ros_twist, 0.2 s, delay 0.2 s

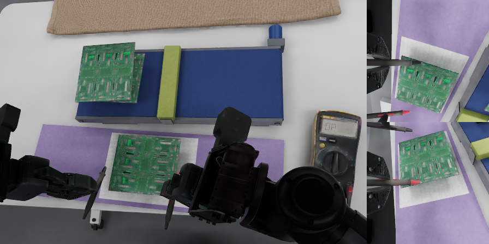R 245 -63 89, 3 48 -88, -28 -84 -46, 12. L 250 111 90, 1 -49 -87, 25 -84 48, 12. Camera 156 -200 752, 34 18 -92, 7 -98 -17

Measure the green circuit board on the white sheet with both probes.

right_twist: {linear: {x: 0.047, y: -0.079, z: -0.026}, angular: {x: -0.37, y: -0.49, z: 0.28}}
right_gripper: {position: 0.000}
left_twist: {linear: {x: 0.059, y: 0.074, z: -0.027}, angular: {x: 0.30, y: -0.57, z: -0.34}}
left_gripper: {position: 0.000}
